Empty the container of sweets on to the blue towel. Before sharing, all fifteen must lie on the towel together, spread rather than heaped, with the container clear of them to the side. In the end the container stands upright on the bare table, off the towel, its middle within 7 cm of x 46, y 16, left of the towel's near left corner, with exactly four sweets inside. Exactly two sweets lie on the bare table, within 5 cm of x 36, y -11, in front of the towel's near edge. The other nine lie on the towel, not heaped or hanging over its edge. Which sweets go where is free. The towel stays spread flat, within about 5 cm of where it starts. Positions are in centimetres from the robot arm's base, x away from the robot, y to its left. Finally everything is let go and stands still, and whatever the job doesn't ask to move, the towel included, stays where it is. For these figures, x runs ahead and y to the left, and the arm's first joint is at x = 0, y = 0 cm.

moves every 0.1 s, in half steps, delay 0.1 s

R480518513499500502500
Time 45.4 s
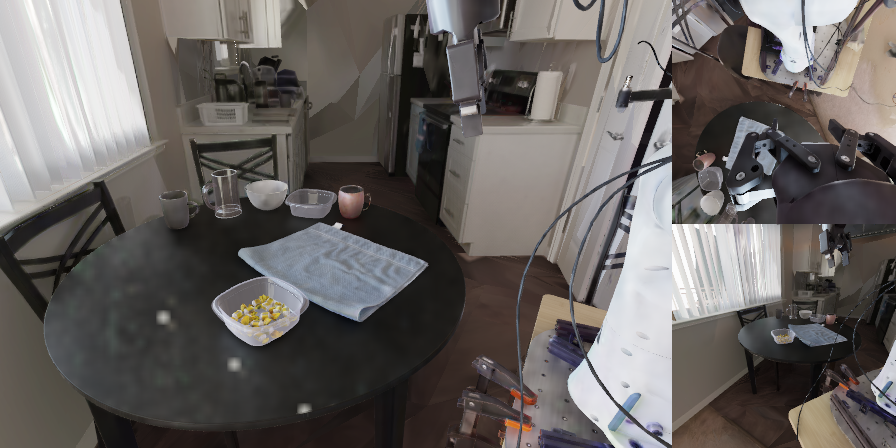C524 R546521370527596504464515408088e639463329

R458536526500500504500
R426564548500500507500
R404584563497502508500
R390596578497502508500
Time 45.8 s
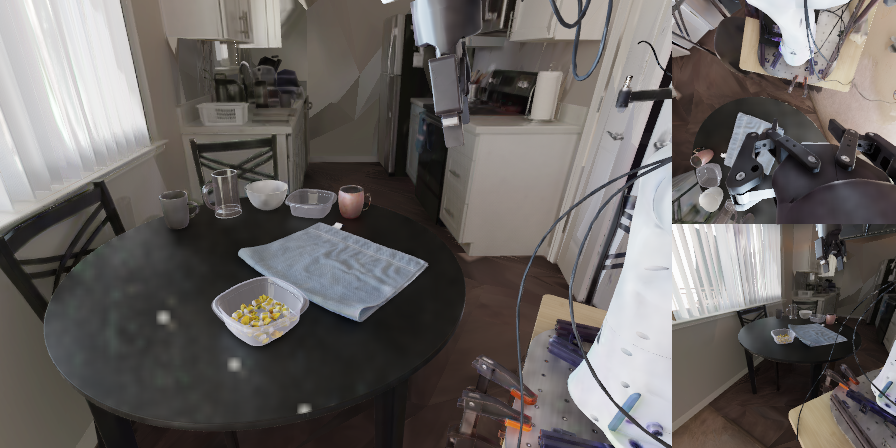C524 R541525371525597505464514408088e637462330

R385602584496502510500
R381602586496502510500
R378602587499500509500
R378598587499498509500
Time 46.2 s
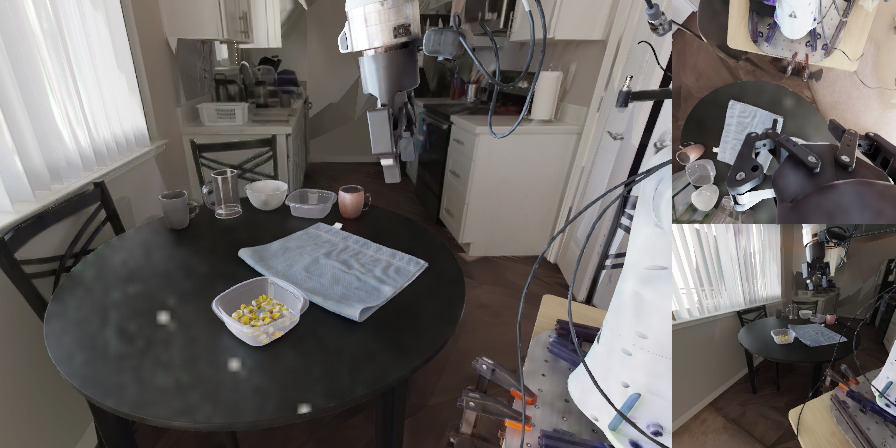C524 R525540381519598503461510408088e623457337

R374594589499498509500
R371592590498498511500
R370594591498498511500
R369596590499498509500
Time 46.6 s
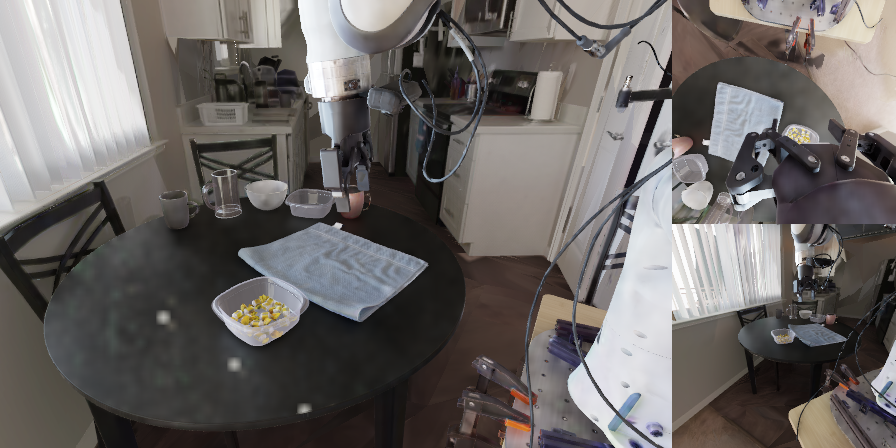C524 R506557394512599502459507409088e604455348

R368596592499498509500
R366598591499498509500
R365598593498498511500
R369596590498496511500
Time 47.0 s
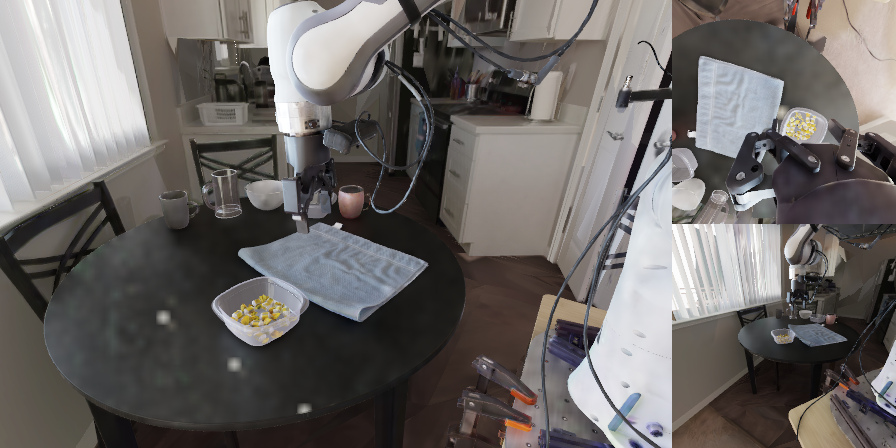C524 R491570403507600501458504409088e588458358

R371594590498496511500
R389578577499496509500
R405564566500498507500
R434536546501498506500
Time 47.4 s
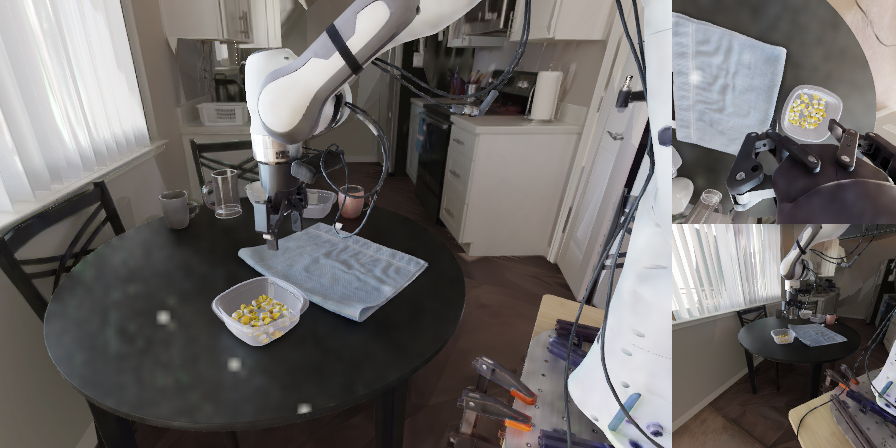C524 R475585414503600500458501409088e571467369

R457514532
R473498521
R483492516
R490490513
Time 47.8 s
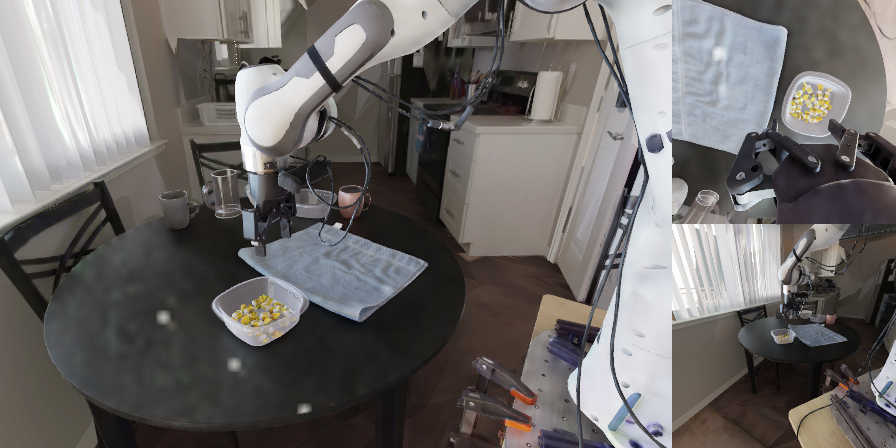C524 R468591418501600500457500410088e564472373

R493494512
R496496510
R497498508
R500502504
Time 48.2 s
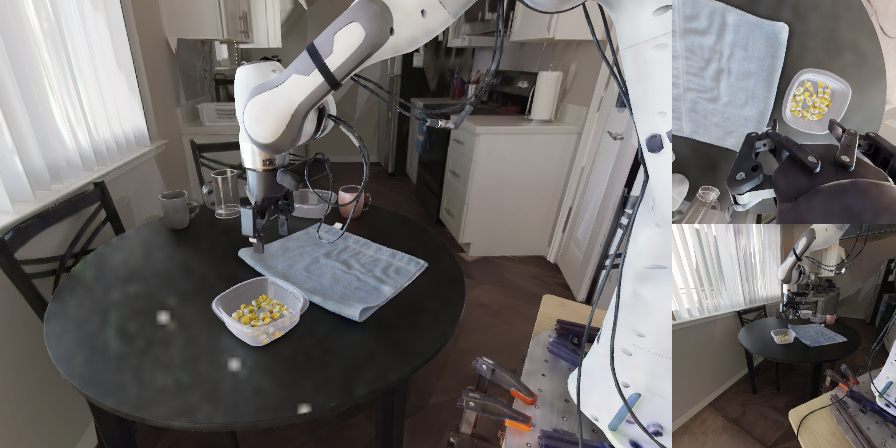C524 R467589420500600500458500409088e564472373

hold
hold
hold
hold
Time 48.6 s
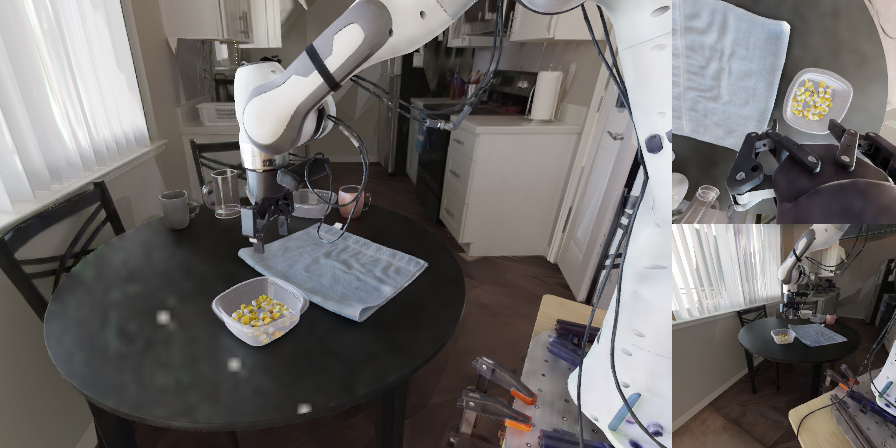C524 R466590420500600500459500409088e564473373

hold
hold
R512512503485508509468
R525528509472518518468
R537542513460526527471
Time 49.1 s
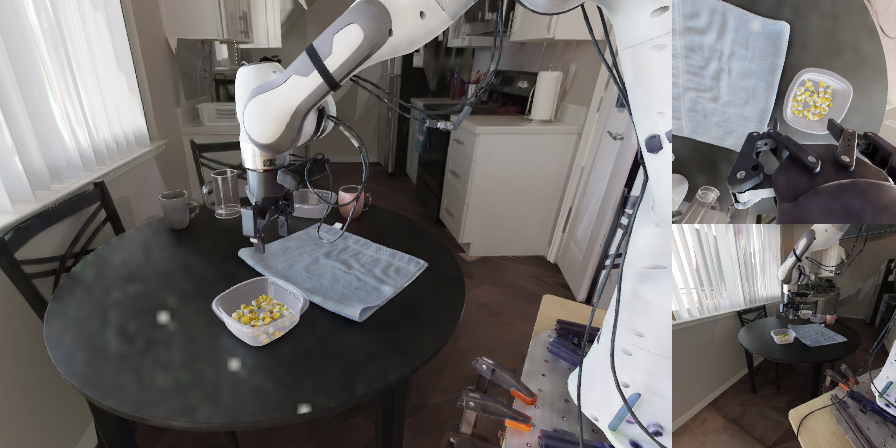C524 R467590420499600498457498410080e565473374

R546550517455530531481
R549552512454532533491
R545550507454532533500
R541546502457532532500
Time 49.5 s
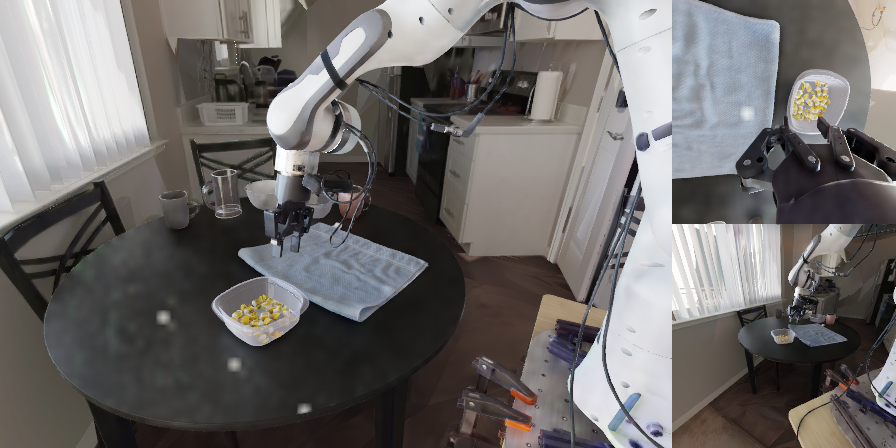C524 R473597425483596477447471420055e568474382

R538544500457532532500
R524530496470524522500
R512516491483514513500
R500502486493508507500
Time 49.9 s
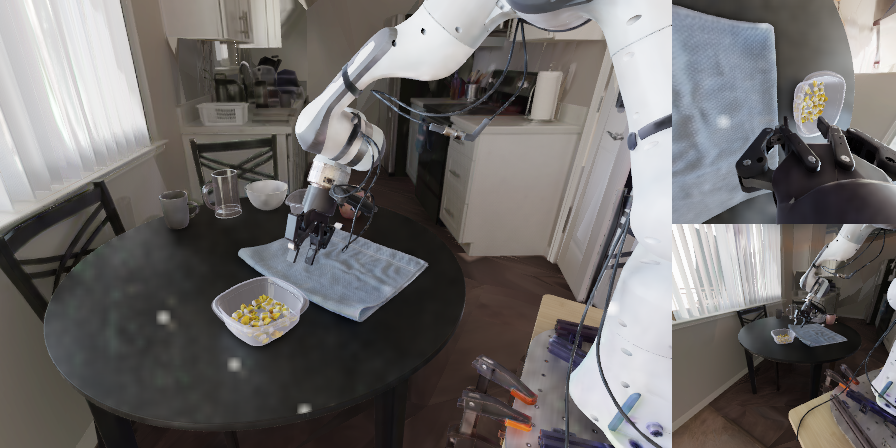C524 R479604427468587463443451435055e572476389

R492494479497504505500
R494492480
R497494486
R504496490
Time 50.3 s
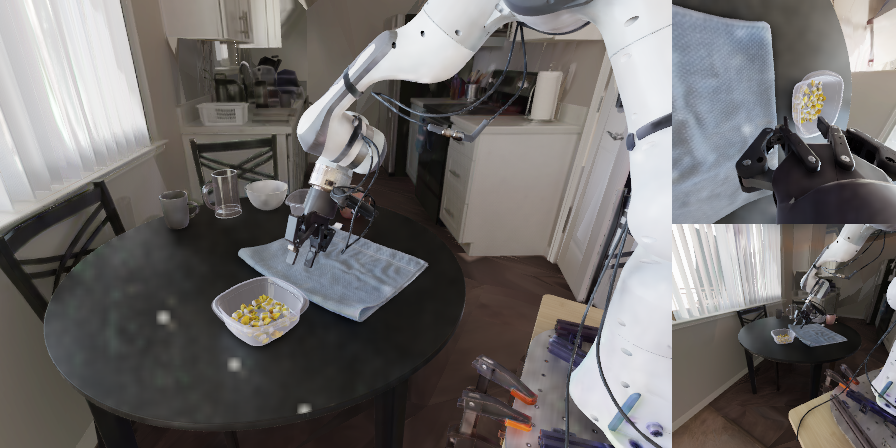C524 R478604426465585461443448437055e573476391

R508496495
R508494498
R506494499
R503494499
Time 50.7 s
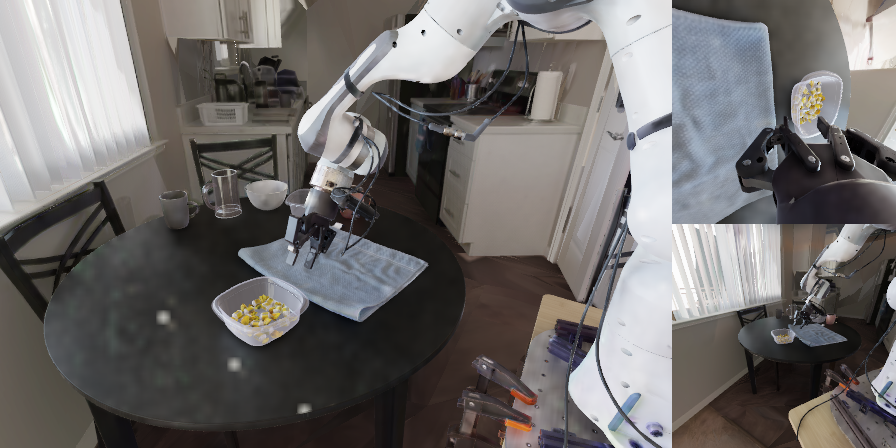C524 R479604425464585461442447438055e573476390

hold
hold
hold
hold
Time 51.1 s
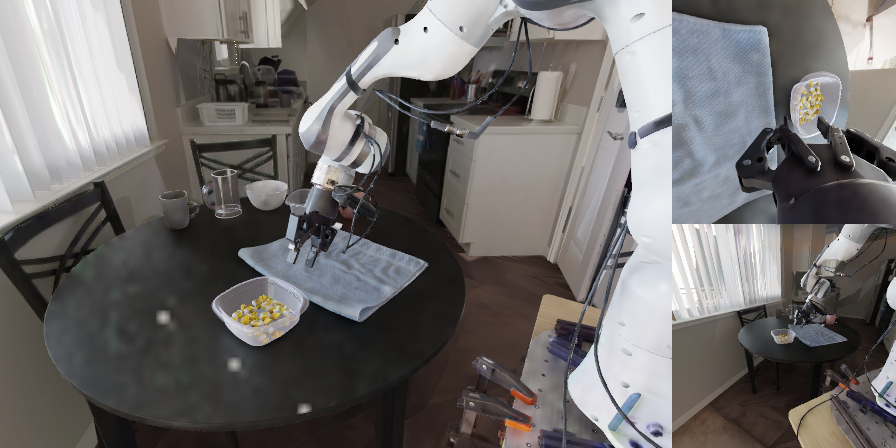C524 R479604425464585461442447438055e573475390

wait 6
R493526493
R483548485
R478570479
R474582474
R474576477
R476564483
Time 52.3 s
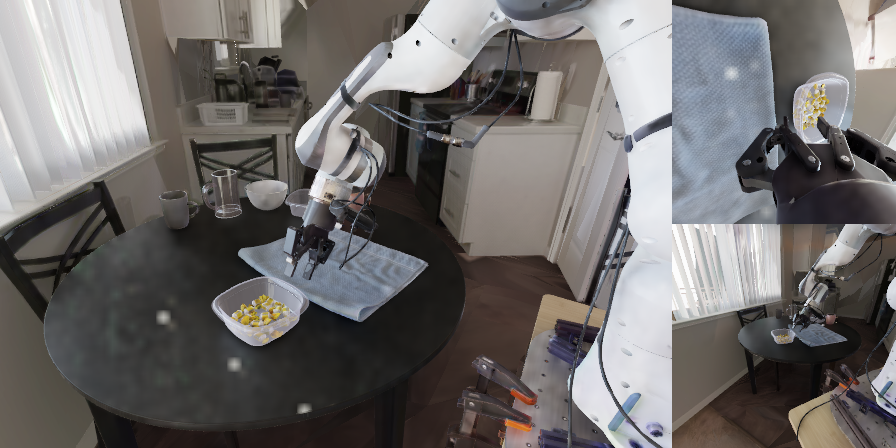C524 R477612422464585461442447438055e571478392

R478540494
R480520502
R481508505
R482502506
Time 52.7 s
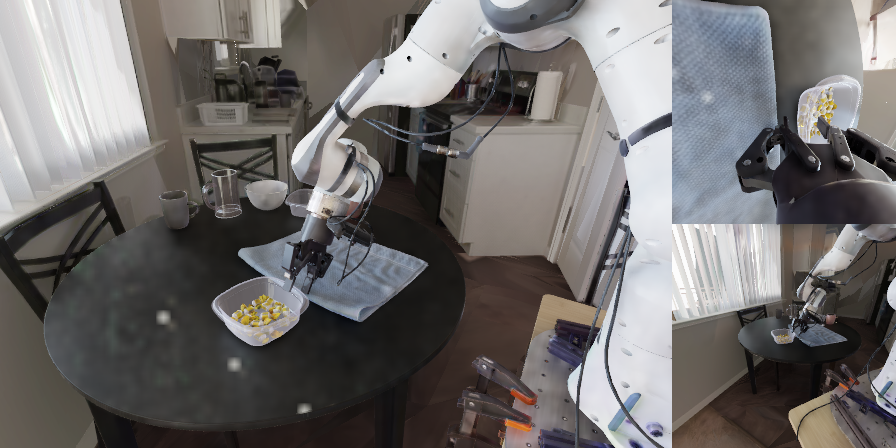C524 R477618419464585461442447438055e568482394

R483502504
R486504503
R492506502500500500460
R497506501498500499460
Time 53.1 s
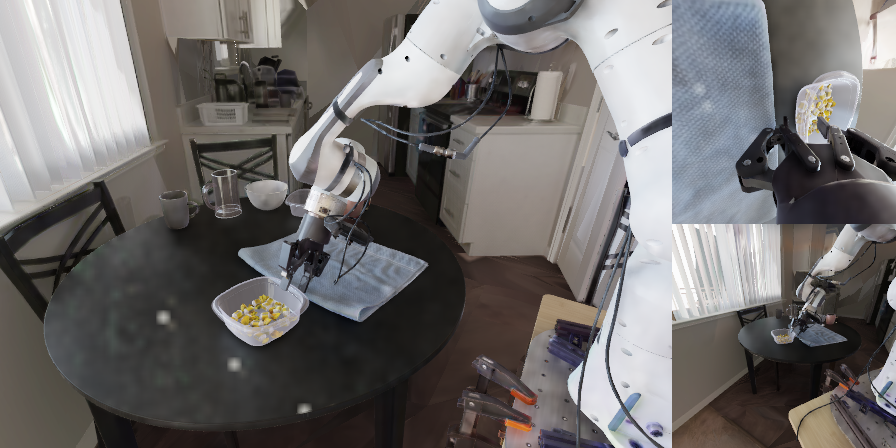C524 R475617420463585461442447438054e568482394

R501504503499500497460
R503502502501500498460
R504498500500500500467
R504498498498500499477
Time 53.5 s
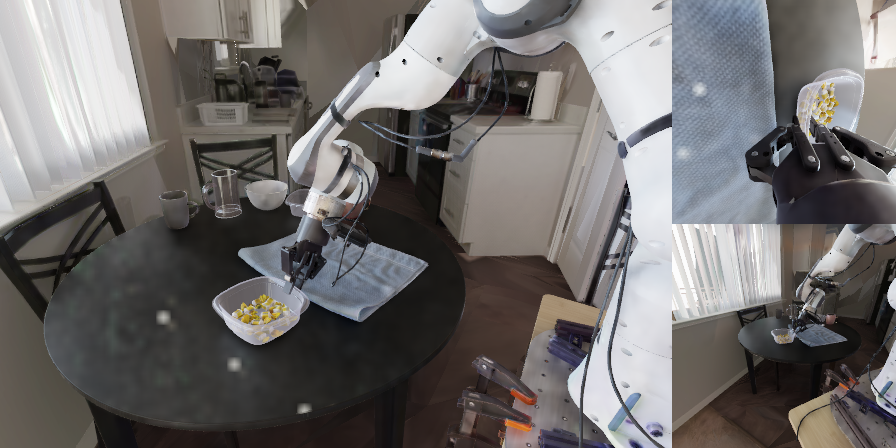C524 R474618420464585462442447438020e567483394

R506498499498500499483
R506498499498500499483
R506498499498500499483
R506498499
R506498499
R506498499
R504498498
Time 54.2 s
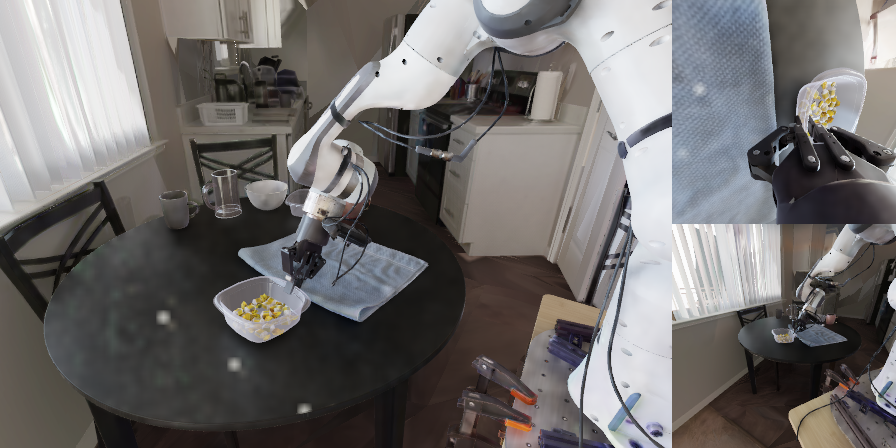C524 R474618421464585461442447438016e567483394

R504498498
R502498497
R502498497
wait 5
R501472498
R501448498
R502420501
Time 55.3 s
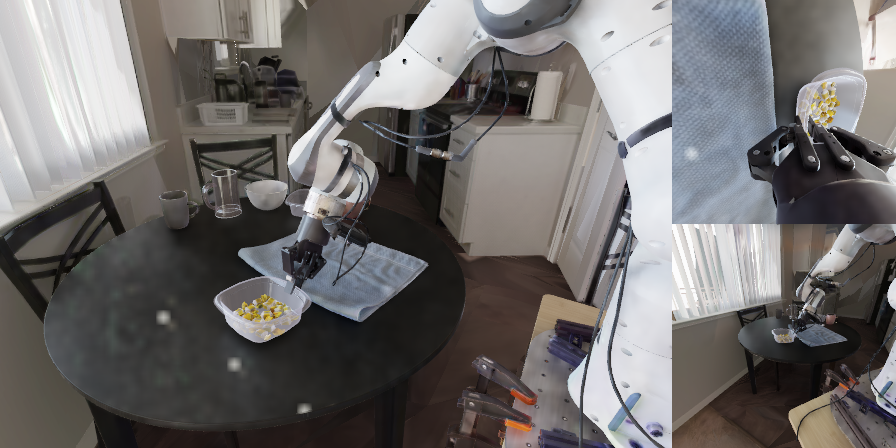C524 R474618420464584460442446438016e567482394

R503400502
R506420501
R509448501
R511478502
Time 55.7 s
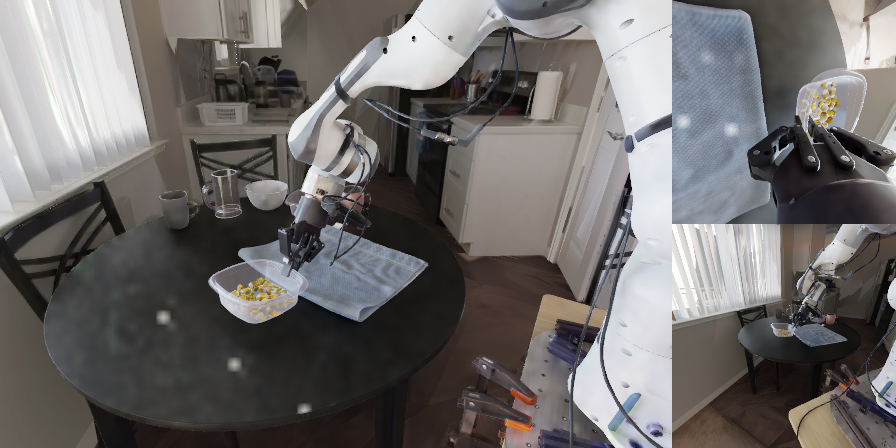C524 R473606420463584460443445439016e570478390

R509496501
R505502503
hold
R497498505
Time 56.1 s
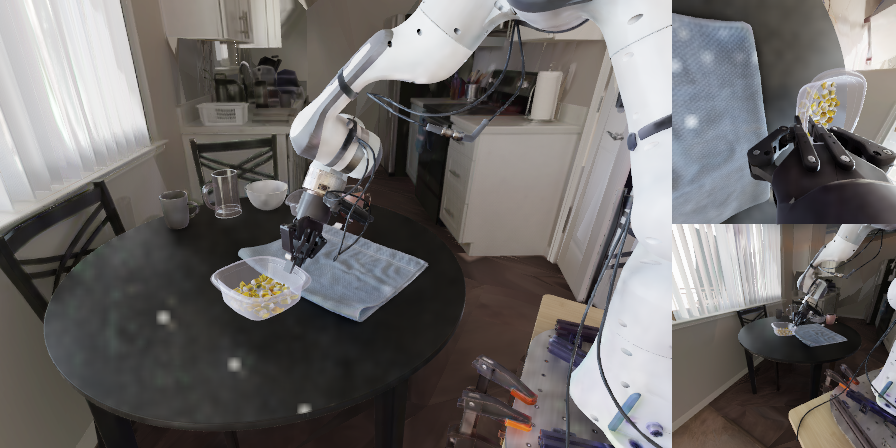C524 R475605420464585460442447438016e572476389

R495498504
R493498503
R493498503
R494498501
R494498501
R494498501
R494500501
R494500501
hold
R508486521505496496490
R522472544510490492490
